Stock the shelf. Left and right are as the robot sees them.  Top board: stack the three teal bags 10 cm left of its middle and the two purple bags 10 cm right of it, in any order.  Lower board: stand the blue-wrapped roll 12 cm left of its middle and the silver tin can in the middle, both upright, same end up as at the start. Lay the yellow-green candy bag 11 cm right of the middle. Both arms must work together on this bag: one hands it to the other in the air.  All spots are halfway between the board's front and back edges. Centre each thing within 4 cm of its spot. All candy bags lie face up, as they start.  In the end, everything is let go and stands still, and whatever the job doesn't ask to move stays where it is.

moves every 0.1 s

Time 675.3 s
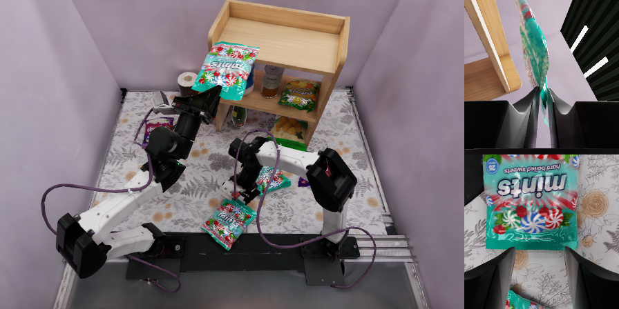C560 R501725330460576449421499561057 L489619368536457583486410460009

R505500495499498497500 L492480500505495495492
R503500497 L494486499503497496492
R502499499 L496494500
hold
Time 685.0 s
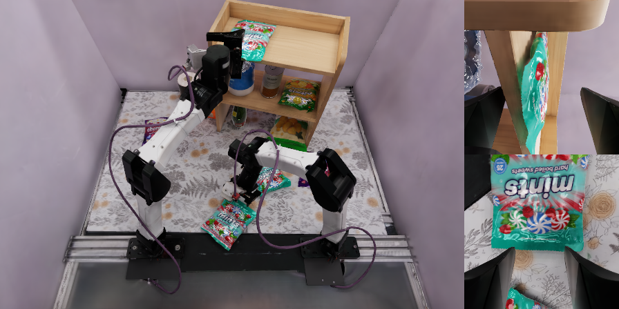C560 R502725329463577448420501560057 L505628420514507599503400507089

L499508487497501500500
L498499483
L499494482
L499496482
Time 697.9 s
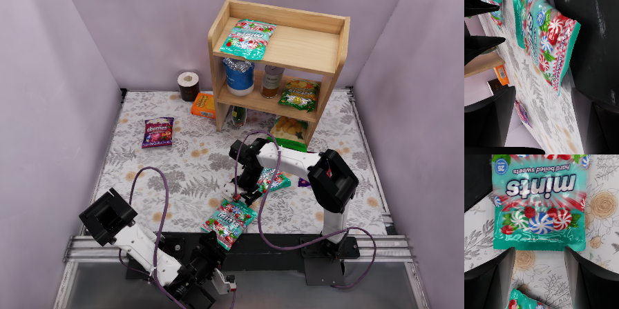C560 R503725328462577449421501561057 L480722294553556564470583453066

L493504505505501507500
L493503505505500506500
L493503505505500506500
L493502505505500506500
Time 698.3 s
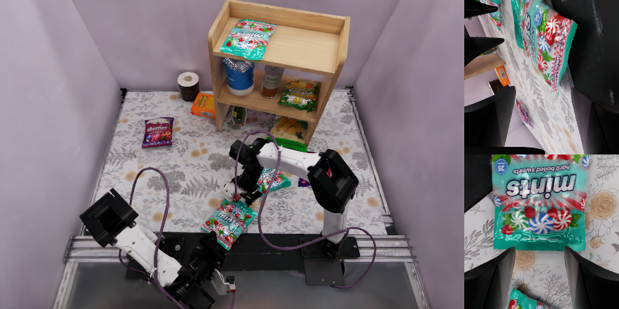C560 R503725328462577449421501561057 L480723294553556564468583454066

L494502505504499505500
L495501504503499504500
L496500503502499503500
L497499502
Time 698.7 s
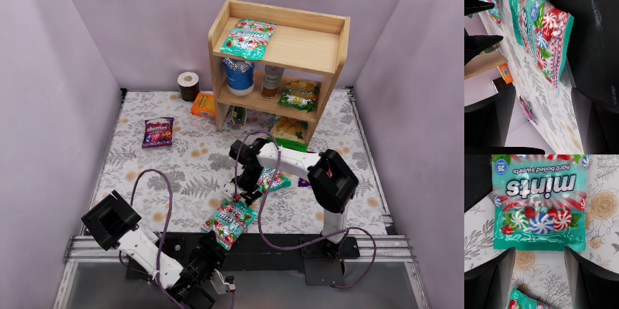C560 R503725328462577449421501561057 L479724295550556566465583456066

L499499501
hold
hold
hold
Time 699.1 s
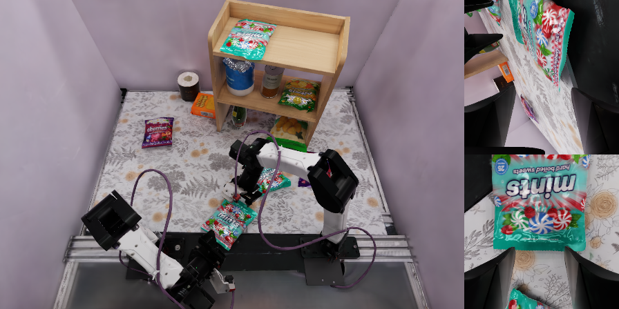C560 R503725328462577449421501561057 L478724296550556566464583457066

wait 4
L502499499
L502499499
L502499499
L502499498
L501499498
hold
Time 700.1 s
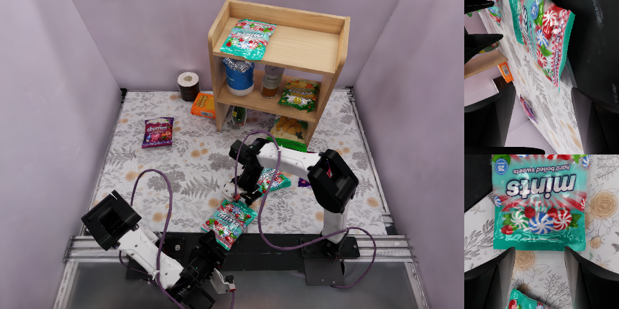C560 R503725328462577449421501561057 L478723295550556566465583456066

hold
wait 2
R500509498500502500500 L503509504500502500500
R501518496500503500500 L505518507
R500523496500503500500 L506522510500503500500
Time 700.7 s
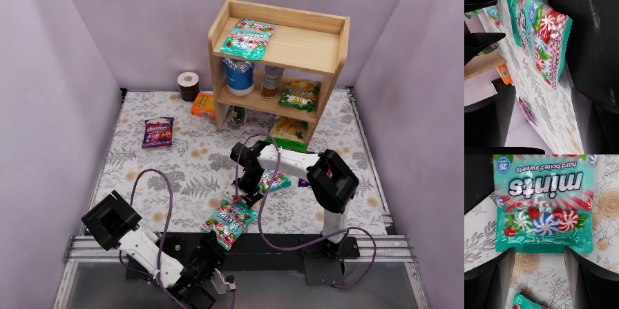C560 R505728327462577449421503562057 L479725296551556565465583456066

R496523500501503501500 L506522512501503501500
R492520503502502502500 L507515509502503501500
R493521503 L507510506501503501500
R494517501 L507506507502503501500
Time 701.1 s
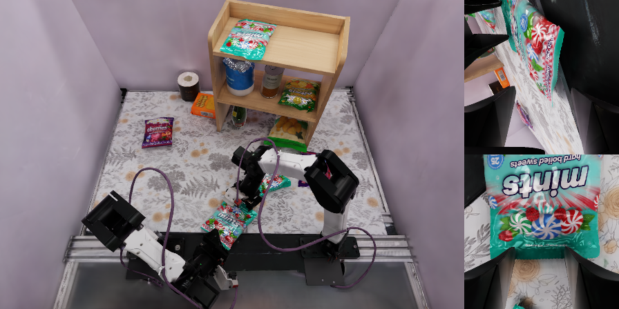C560 R504733327459577450423500563057 L481729298551557564465582455066

R496513500 L506505511502503501500
R498512500 L507504515502502502500
R499512499 L509503516502502501500
R500512499 L512499516
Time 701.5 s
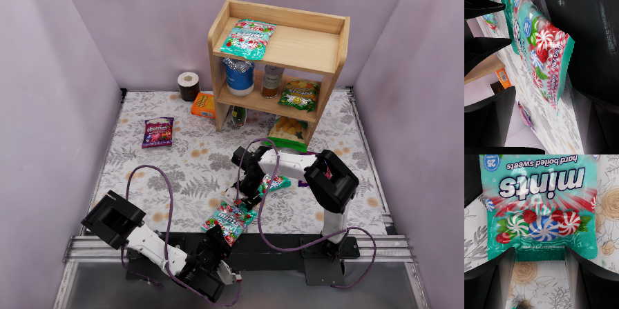C560 R503733327458576451423499564057 L484730302550556566465583456066

R500512499 L513498515501504500500
R500511499 L509497510501504500494
R501509499 L505497504502504499494
R502502499 L501494499505504498483
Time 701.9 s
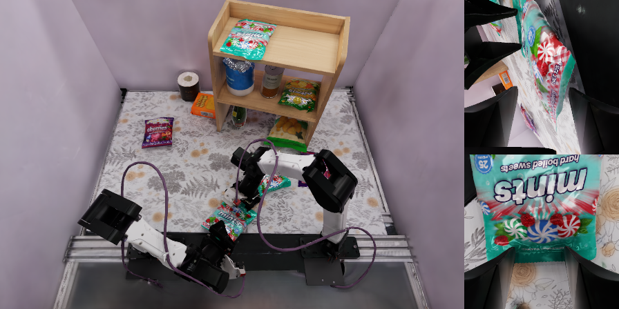C560 R503734327458576450423499564057 L486728305551556566465583456059

R502497499 L497490499508502496487
R502488500 L496486499512502493479
R502479501 L495482502515500490488
R503469502 L495482505515499489482
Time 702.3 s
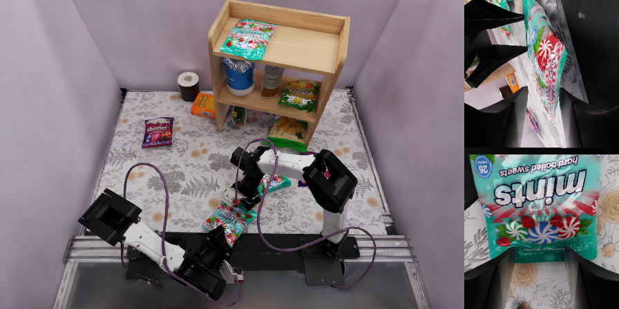C560 R503732327459576450423501564057 L487726303556550566468587462036

R503461504 L494483508516498490490
R505454505 L493486508514498492466
R507449506 L493488507512498493472
R508457505 L494490506510498495483
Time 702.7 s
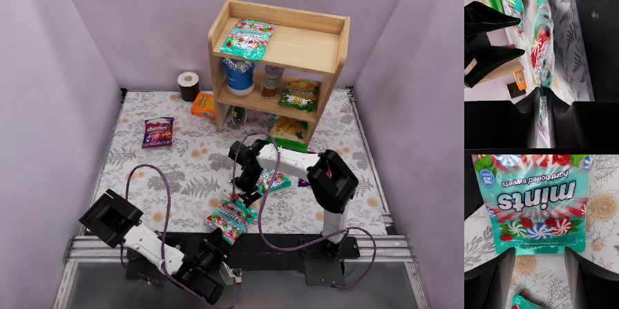C560 R502724327460576449423502564057 L487723302559542569474591467008

R509458504 L493485507510498496494
R511459505 L492480506511498496494
R510463506 L493475505510498495494
R509468506503499502500 L496471503509498494494
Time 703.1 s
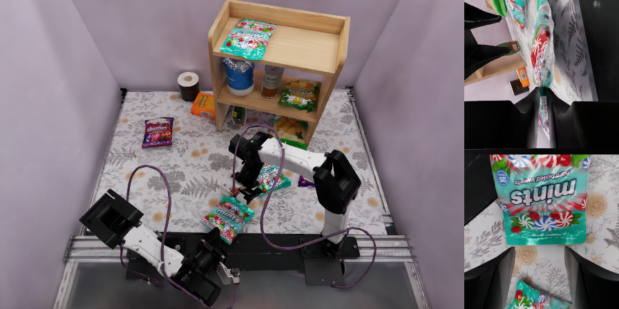C560 R503717328460576448423503564057 L485722303558541571472591470008

R509475504503499501500 L498470503508498493494
R508478503503499501500 L499471503508499493494
R506478505504499502500 L498474504509499494494
R505478506504499502500 L498475504509499495494
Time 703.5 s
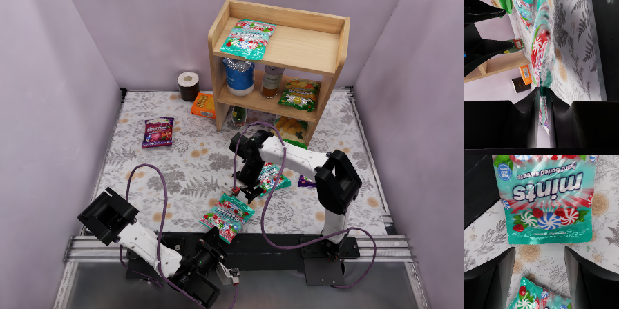C560 R504715328461576448423505563057 L484718302558540571474592470008

R506478506504499502500 L499474503508500494494
R505479506504500502500 L500476503508500494494
R505481506504500502500 L500479504508500494494
R505482505504500502500 L501481504508500494494
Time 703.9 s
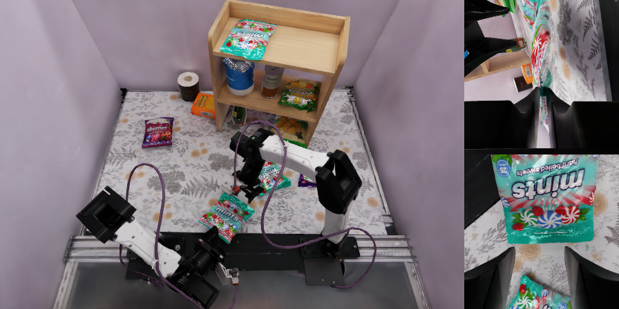C560 R504714328462576447423505563057 L484716302558539572475592470007

R505482505504500502500 L502483504507500494494
R505483505504500502500 L502484503507500494494
R505482505504500502500 L502484503507500494494
R504484505504500502500 L502485503507500495494
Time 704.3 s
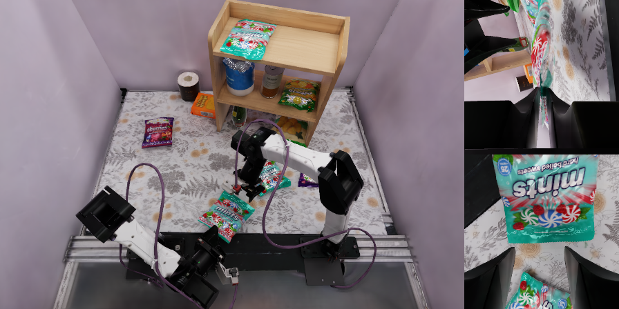C560 R504711329460576449423503564057 L484715302559536572476593472007

R503489503503499502500 L502488502505500496494
R502497501 L501491502504500497494
R502502500 L501494501502500498494
R500504500 L500497500
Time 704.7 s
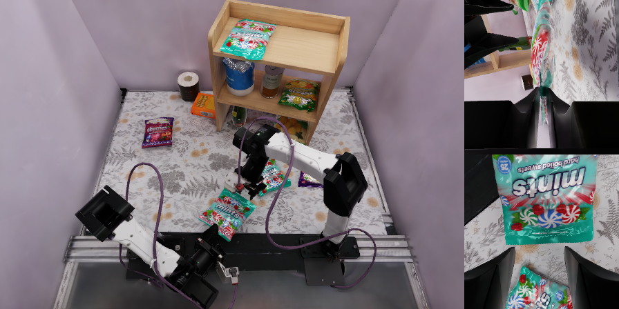C560 R505709329460577450422500563057 L484712303560531574480595476007

R500503501 L500500500
R499503500
R499503500
R499503500
R499503500
R499503500
R499503500
R500503500
R499503500
R499503500
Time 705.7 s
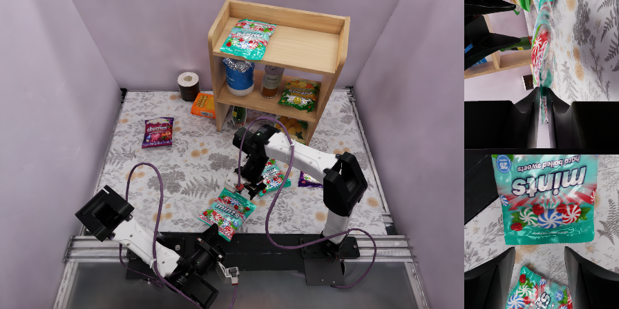C560 R505709329460577450422500563057 L484712303560531574480595476007

R500502500
hold
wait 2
R501500500499504500500 L496497502499500502494
R503500501497507499500 L493493505499500503494
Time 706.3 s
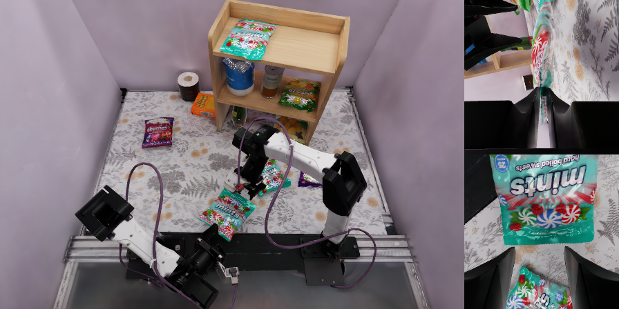C560 R505710329460577450423501563057 L484711303560531574480595477007

R505499501495513499500 L490488508497500503494
R506496502494518500500 L488485509496500504494
R506493502492522501500 L487483510496500505494
R505487502492525504500 L486482512496500507494
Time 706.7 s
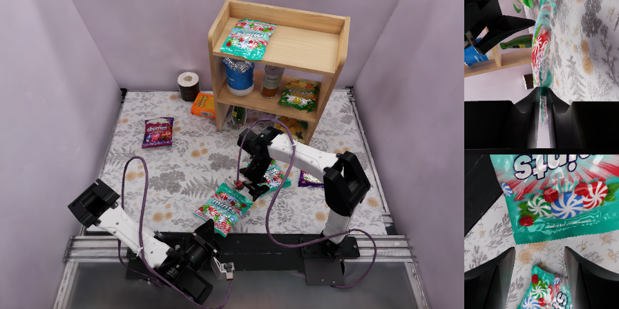C560 R509713331456576453434508575057 L481706306560533573479594474007

R502483503492526505500 L488479513497500507494
R502483502491526505500 L489476514497500507494
R501484503490526505500 L492474513498500506494
R501486503490526505500 L495474513499500505494
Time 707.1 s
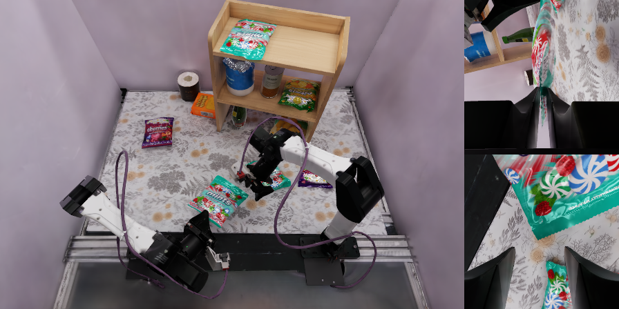C560 R512712332445573460455515588057 L478697310558536573478593472007

R501487503490527505505 L498474512500500504494
R501486503490526506505 L501473512501500504494
R500485504490526506505 L504472511501500503494
R499486506490526506500 L506471510501500502494
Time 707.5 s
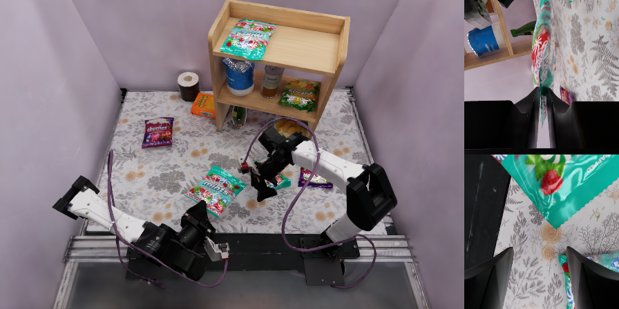C560 R515712332436570469479523595062 L476689315555535575476593474007

R498487506490526506500 L507472509500500500494
R498487505490526506500 L509471509500500499494
R498487505491526506500 L510470509499500497494
R498486506491526506500 L511469509499500496494
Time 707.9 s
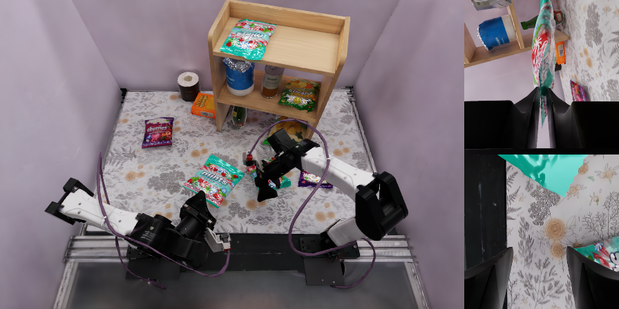C560 R518712333429567479504533594062 L476680320552533579476594476007

R498487507492525506500 L512469509499500496494
R499488508492526506500 L513468509499501495494
R500490509492526506500 L513468509499501495494
R501491510492527505500 L514467510499501494494
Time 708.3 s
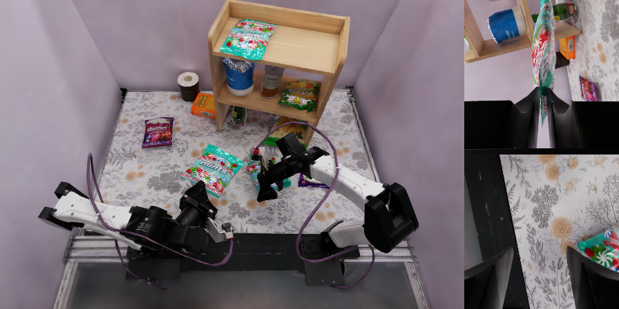C560 R519711332424564489525544586062 L477671324549531581477595478007

R501491512493527504505 L514466510499502493494
R502492513494527504505 L515466510500502493494
R502492514494527504505 L516466510500502493494
R503493514494528504500 L516466510500503493494
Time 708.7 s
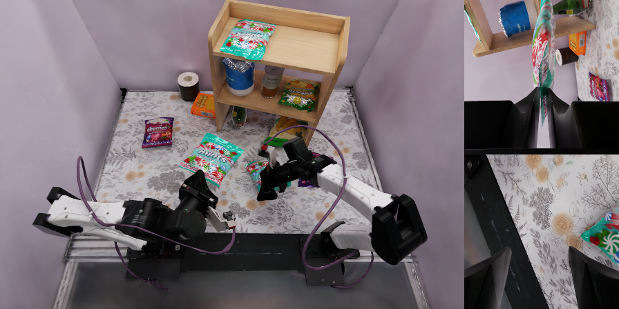C560 R521711333422563502544553573068 L477662329547528584479596480007

R503493515494528504500 L517465511500503492494
R503494515494528504500 L517465511501503492494
R504494515495528505500 L518465512501503491494
R504494516495528505500 L519464512502504491494
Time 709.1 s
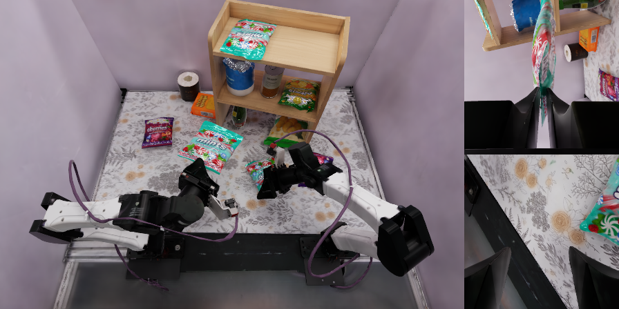C560 R523712333423563513558559557068 L477655333545526586480596481007

R504495516495528505500 L519463513502504491494
R504494517495529505500 L519462513502505490494
R505495517495529505500 L519461513503505490494
R506496516495529506500 L519461513503505489494
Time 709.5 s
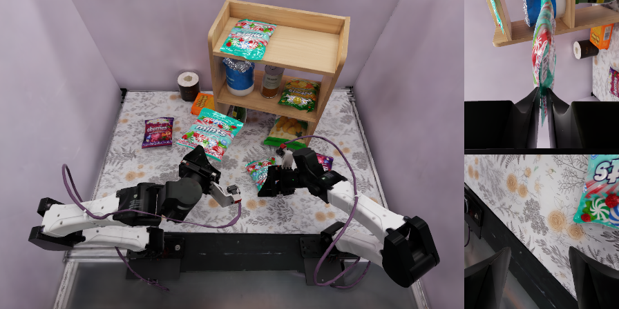C560 R526714334428564527569565532068 L478646339542522588482597484007

R506496517495529506505 L519460514504505489494
R506496517495529506505 L519459515504506489494
R506496517496529506500 L519458515505506489494
R506496517496529506500 L519457515505506488494
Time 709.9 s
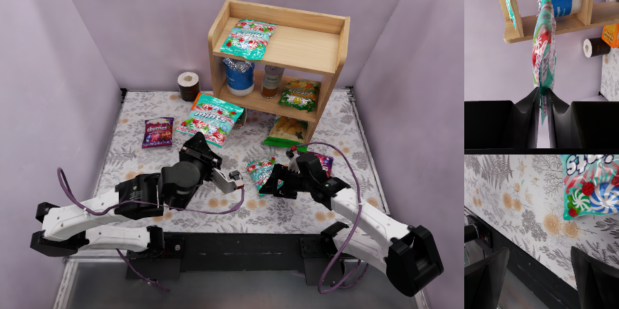C560 R529716336435566538573568507072 L479638344540518590484598487007

R507497516496529507500 L520457515506507488494
R507497516496528507500 L519457515507507488494
R507498516496529507500 L518456516507507488494
R508498516496529507500 L518455516508507487494
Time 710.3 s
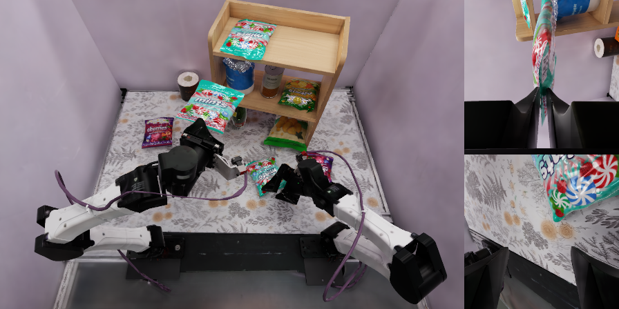C560 R531719337443568547569570482072 L480630350539514591486599490007

R508499516496529507500 L518453516509507487494
R509499516496529507500 L518453516509507487494
R510500515496529507500 L518452516510507487494
R511501514496529507500 L517450516510508487494
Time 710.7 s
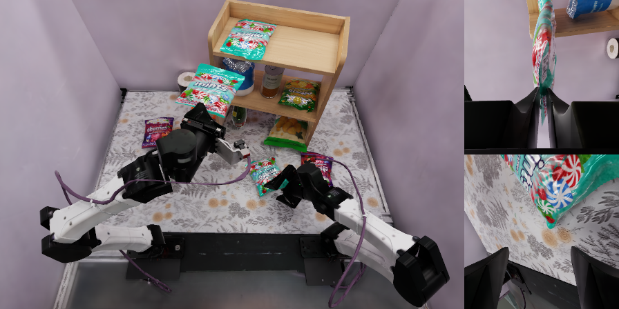C560 R534721338452570553561570463072 L481623355537510592489599494007

R513502514496529506500 L516450516511508487494
R513503513496529506500 L516451515511508487494
R511501511498523504500 L516458510510508488494
R510501510498520504500 L516460508510509488494
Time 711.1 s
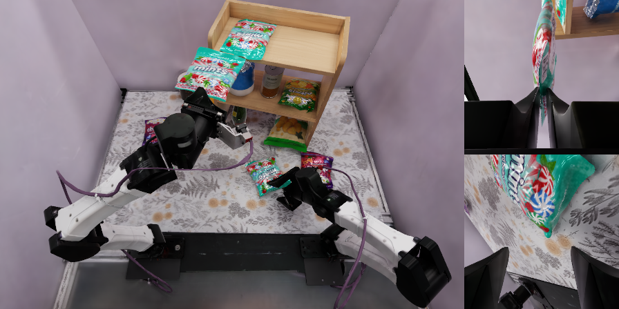C560 R536723340462572558545569444072 L482615361536504593492600499007

R510500509499518503500 L515462507510509489494
R510500509499517503500 L513461507510508489494
R509501507500514502500 L512463505510508489494
R507500507501512502500 L512465503509508489494
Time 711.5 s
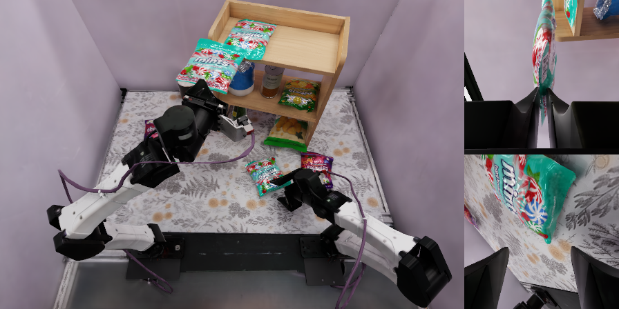C560 R538724340468574559536568436072 L482612364536501593493600502007

R506499506502510501500 L512466503509508489494
R505498506502509501500 L512466503509508489494
R505497506502508501500 L512466503509508489494
R505498506502508501500 L511467503509508489494
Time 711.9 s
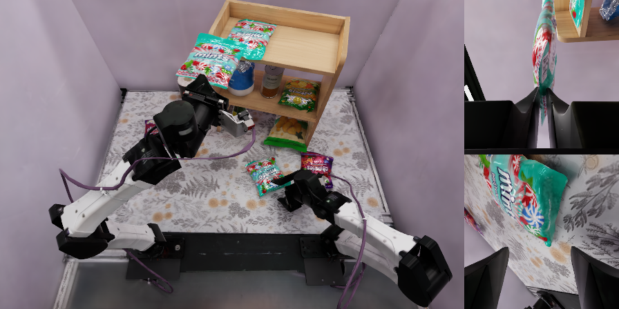C560 R539725341470574560531567432072 L483610366536499593494600503007

R505497506503506500500 L511468501509508489494
R504497505503505500500 L511470499509508490494
R503497505504504499500 L511472497508509490494
R503497505504503499500 L511473497508509490494
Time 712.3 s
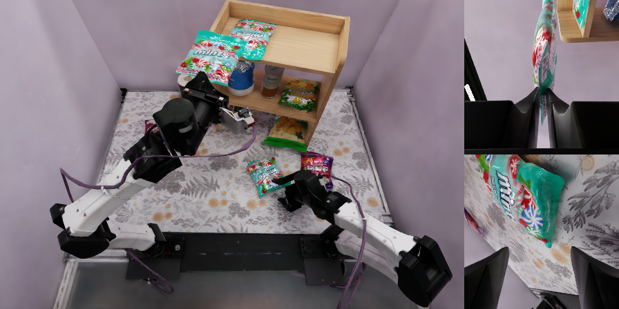C560 R540725341472575560529567431072 L483609366536498593494600504007

R503496505504503499500 L511473497508509490494
R503496505503503500500 L510474497508508490494
R501496504503502500500 L509475497507508491494
R500498503 L507479497506506492494
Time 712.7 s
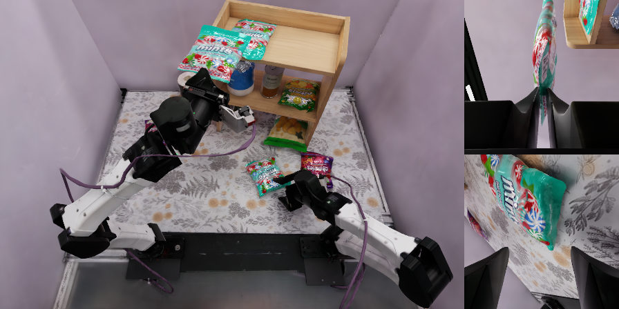C560 R540725342474573563528568432072 L484605366540494592499600507007

R499499502 L506485498505505494494
R499499501 L504491499503503496494
R499499501 L502497500
R499499501
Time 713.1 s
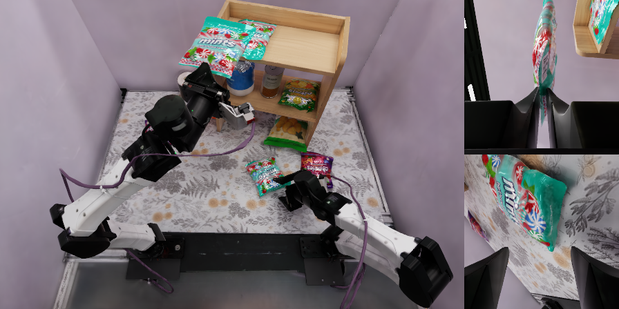C560 R541725342474573563528568432072 L486601365543488590504599511007

L500503501
L500504501
L500504501
L500504501
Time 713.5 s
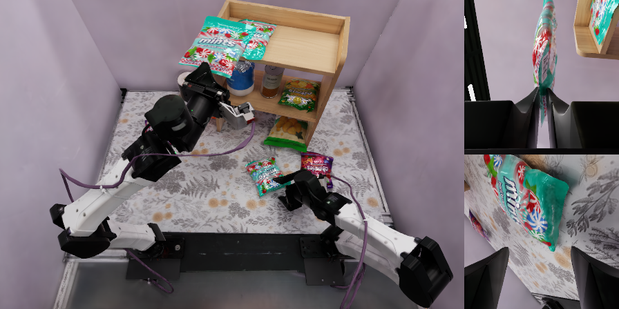C560 R540724342474573564527569433072 L486601365543488590504599511007

L500504501
L500504501
L500504501
L500503501
L500503501
L500503501
L500503500
L500503500
L499503500
L510502507500495500494
L521501513501491500494
L525500526501492500494
L523494534502495499494
